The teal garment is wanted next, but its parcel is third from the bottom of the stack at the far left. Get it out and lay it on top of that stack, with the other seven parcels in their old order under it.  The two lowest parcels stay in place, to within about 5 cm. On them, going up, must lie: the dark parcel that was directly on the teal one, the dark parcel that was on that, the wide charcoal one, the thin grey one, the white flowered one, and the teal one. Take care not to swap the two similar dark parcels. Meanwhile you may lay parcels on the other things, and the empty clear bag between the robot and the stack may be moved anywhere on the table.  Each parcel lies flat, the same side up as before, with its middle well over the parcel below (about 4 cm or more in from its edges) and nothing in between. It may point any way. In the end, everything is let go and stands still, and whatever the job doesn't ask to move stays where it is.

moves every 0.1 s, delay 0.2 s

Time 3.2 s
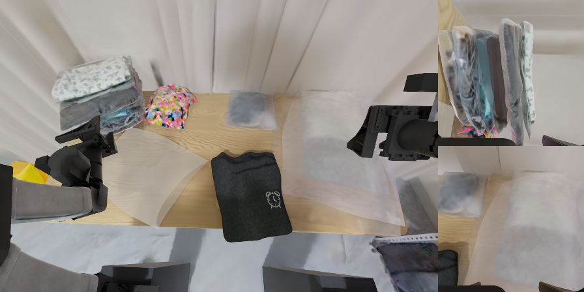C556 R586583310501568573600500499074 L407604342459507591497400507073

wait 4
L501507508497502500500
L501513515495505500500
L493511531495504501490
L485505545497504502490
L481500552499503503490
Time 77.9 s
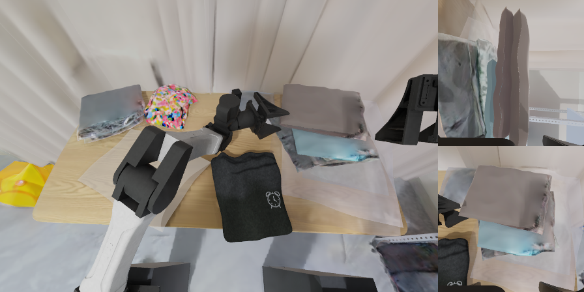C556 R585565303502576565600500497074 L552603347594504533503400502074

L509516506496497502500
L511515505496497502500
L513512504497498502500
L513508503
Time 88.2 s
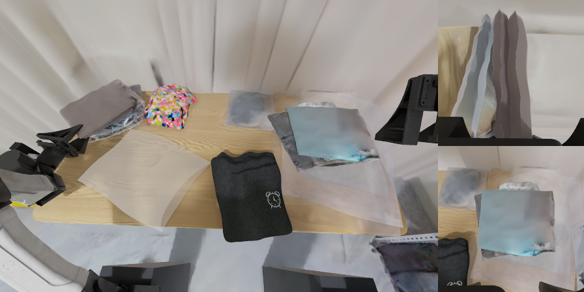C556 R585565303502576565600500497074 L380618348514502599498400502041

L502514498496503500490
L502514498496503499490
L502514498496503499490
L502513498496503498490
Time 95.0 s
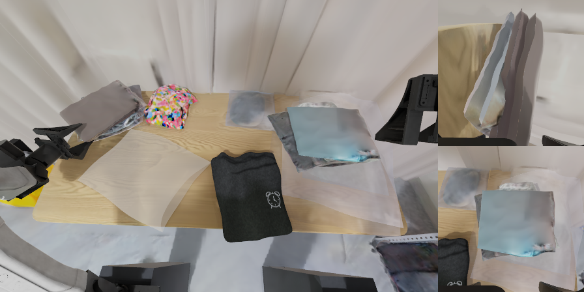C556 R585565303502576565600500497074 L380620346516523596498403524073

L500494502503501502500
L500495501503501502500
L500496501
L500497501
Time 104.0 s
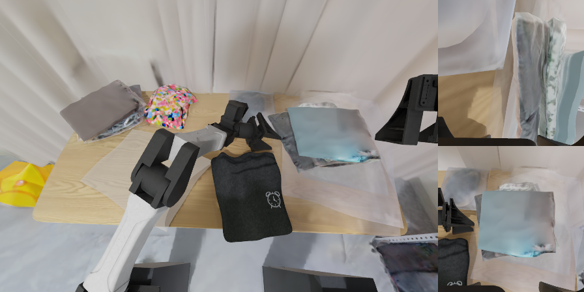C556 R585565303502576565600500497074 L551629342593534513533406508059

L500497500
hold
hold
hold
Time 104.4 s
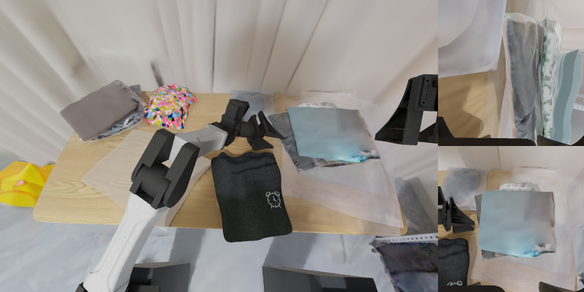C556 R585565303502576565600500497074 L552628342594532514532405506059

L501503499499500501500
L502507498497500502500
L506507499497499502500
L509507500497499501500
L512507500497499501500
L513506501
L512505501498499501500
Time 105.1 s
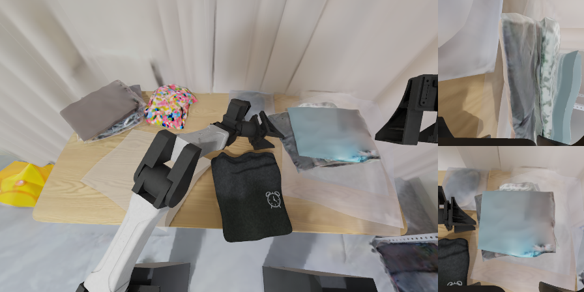C556 R585565303502576565600500497074 L554628343594532513531405506059

L512504502
L510504502498498501500
L510505501498499501500
L506508500497499502500
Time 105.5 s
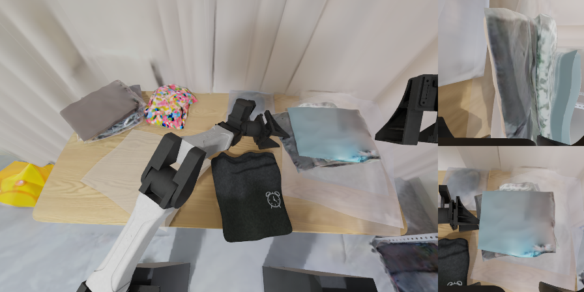C556 R585565303502576565600500497074 L559627343595529513529404503059

L503508500497499502500
L500509500496498502500
L499508500496498503500
L499508500496498503500
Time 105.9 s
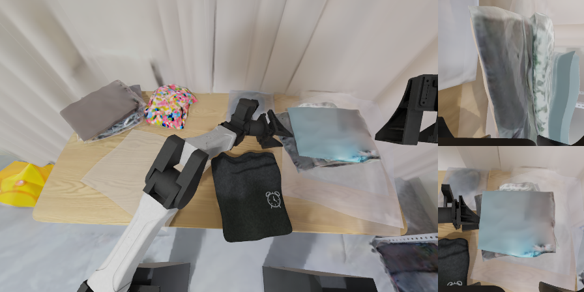C556 R585565303502576565600500497074 L561627343595528513528404502059

L499508500497498503500
L499508499497499502500
L499507499497499502500
L499506498497500502500
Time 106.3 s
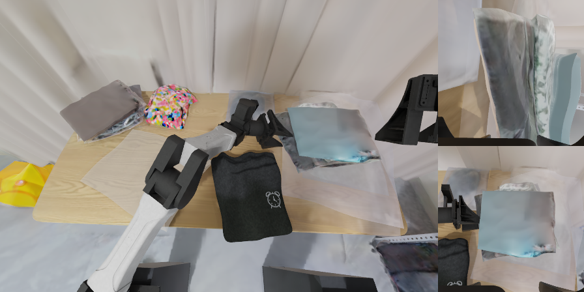C556 R585565303502576565600500497074 L561627344595529514529404503059

L499504498
L500502499
L500500499
hold
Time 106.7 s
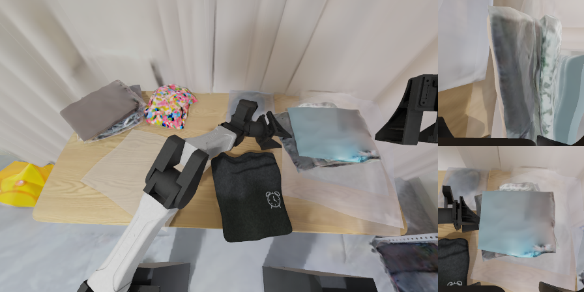C556 R585565303502576565600500497074 L560629343594531513530405506059

L501497500
L501497501
L501497501
L500498501
hold
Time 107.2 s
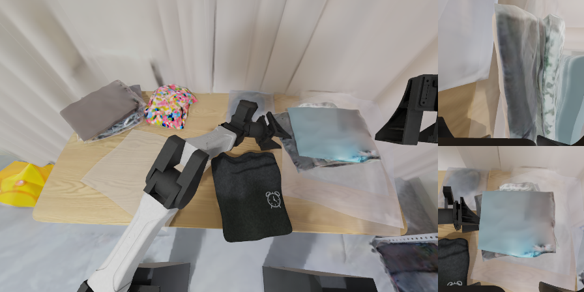C556 R585565303502576565600500497074 L560629343594531513531405506059

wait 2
L505492501503500495495
L509484502506501491495
L513483502506501489488
L516483501505502488500
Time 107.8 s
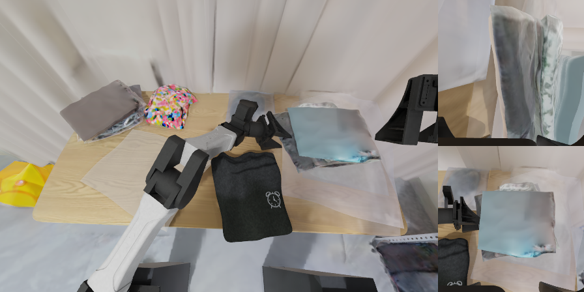C556 R585565303502576565600500497074 L561629343594530514530405506054

L516486500504502488489
L514488500503502489500
L505493498503503489488
L499493496503504488500
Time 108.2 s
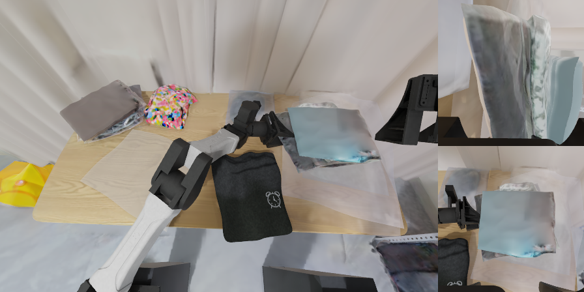C556 R585565303502576565600500497074 L565627344596523515522403503041

L496489496504504486486
L494487495505504485493
L494485496505504485486
L495482497506504486490
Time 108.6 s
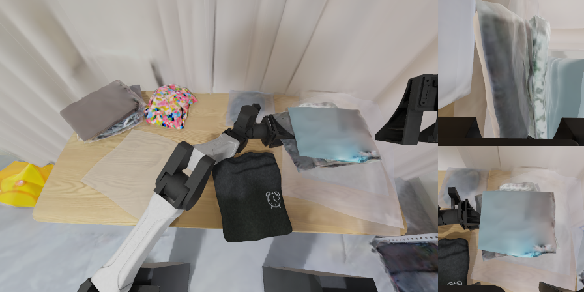C556 R585565303502576565600500497074 L566628345598513515513401503025

L499490497503502492486
L503499498499501499488
L502499498499501501481
L501500499499500501482
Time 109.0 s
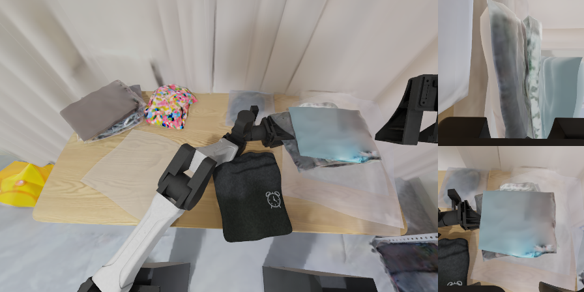C556 R585565303502576565600500497074 L566627345599505515505400501019

L500502498498501501482
L500502498498501501482
L500502497
L499486495501502498490
L498470493504503494490
L498464494502502492490
L498458496501501489490
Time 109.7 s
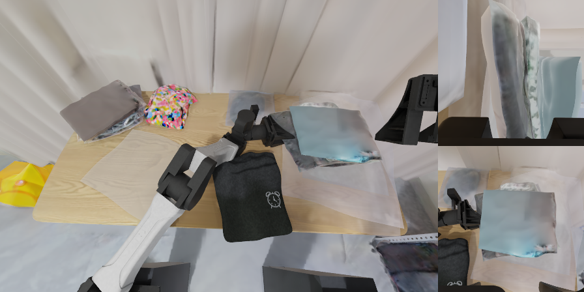C556 R585565303502576565600500497074 L566627345599505515505400501018

L500449498501501489490
L501441500501501488490
L501442500502501488490
L501443499502501489490
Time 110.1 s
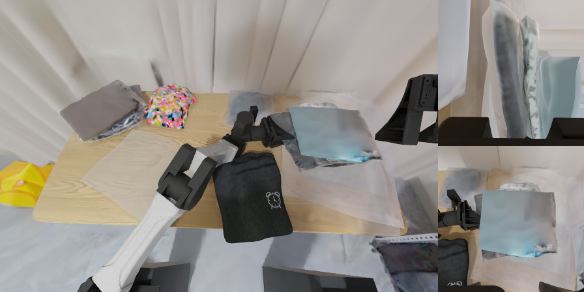C556 R585565303502576565600500497074 L566626344599503516503400502018

L501444499503501489490
L501444499504501489490
L501445499504501489490
L501445500504501489490
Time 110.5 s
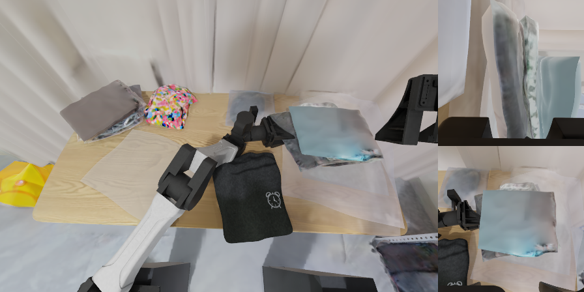C556 R585565303502576565600500497074 L566626344599503516502400504018

L500446500505501490490
L500448500506501490490
L500451500508501491490
L500454500510501492490
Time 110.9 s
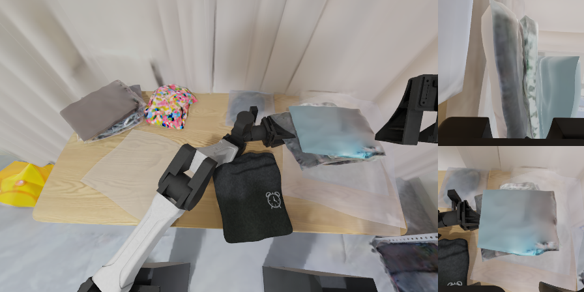C556 R585565303502576565600500497074 L566625344599502516501400508018

L500458500512501492490
L500463500512500493490
L500468500512500493490
L499474499512500494490
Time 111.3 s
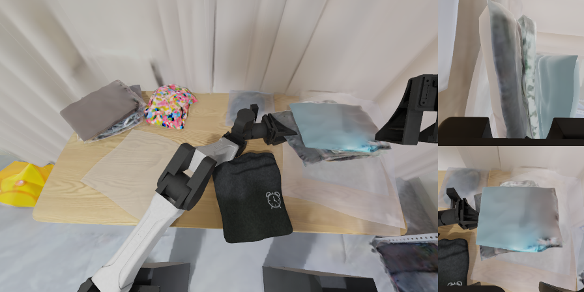C556 R585565303502576565600500497074 L566620345599500516498401512018

L499481499511500495490
L499488499509500496490
L500494499507500497490
L500498500505500498490
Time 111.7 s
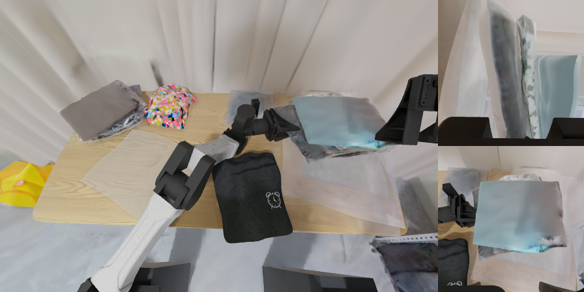C556 R585565303502576565600500497074 L567613345599496516495400506018

L500500500504500499490
L500499500503500499490
hold
hold
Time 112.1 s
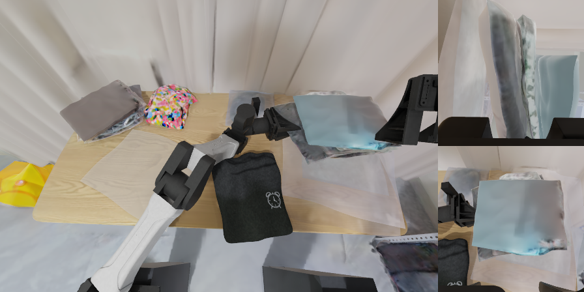C556 R585565303502576565600500497074 L567613344599495515495400503018

hold
L491503503501497500490
L481508505501495501490
L468501504501491502490
L458490503501488501490
L441471507503482500490
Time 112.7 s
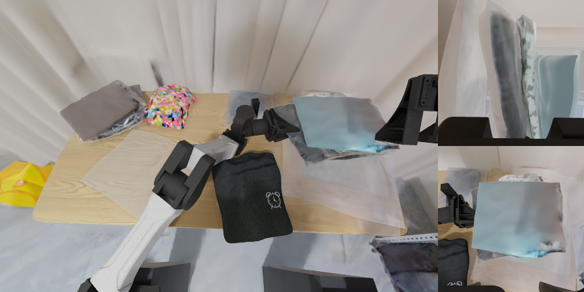C556 R585565303502576565600500497074 L565615343599497515496400503018

L428453512506477498490
L416445514509472497490
L411445515511470496490
L409456514511468496490
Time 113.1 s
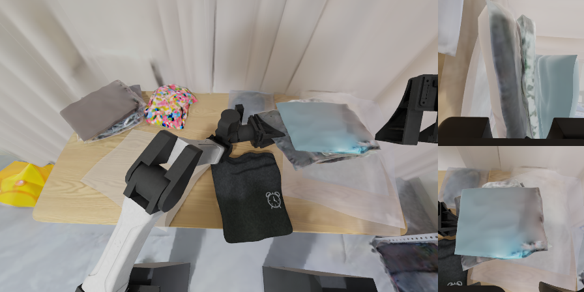C556 R585565303502576565600500497074 L550613339596505526503401510018

L410471511508468497490
L410488508505468499490
L410500506502469500490
L409505506501468500490
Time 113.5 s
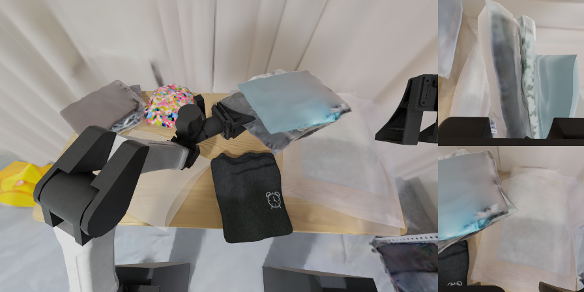C556 R585565303502576565600500497074 L519596341582499557499400501018

L408504507502467500490
L407499507504467500490
L407494507506467500490
L408491506507468500490
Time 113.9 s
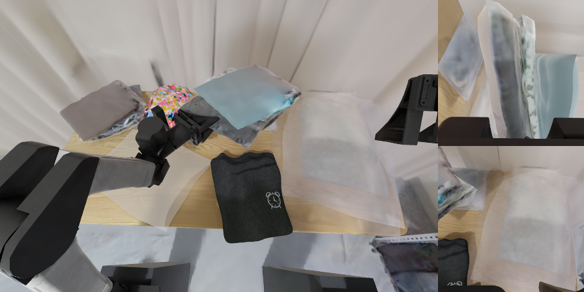C556 R585565303502576565600500497074 L495598341565504576501400505018

L409491504508468500490
L412494503507469500490
L414497502506469501490
L416511503503469501490
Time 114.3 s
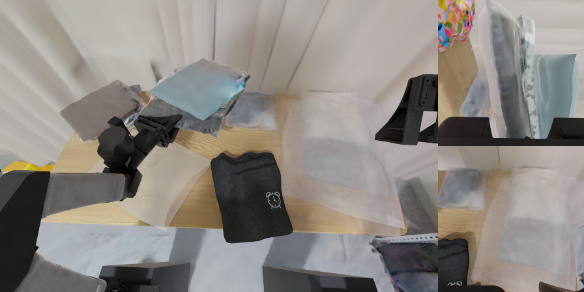C556 R585565303502576565600500497074 L467597343537505593501400505018

L418524504500469502490
L419519508501468502490
L419514512504468502490
L421518513503467502490
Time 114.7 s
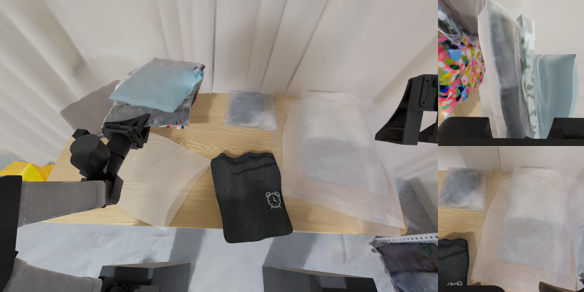C556 R585565303502576565600500497074 L439599345504506600501400506018

L422521513503467502490
L426520513503468503490
L429517512504469503490
L441519510504473501490
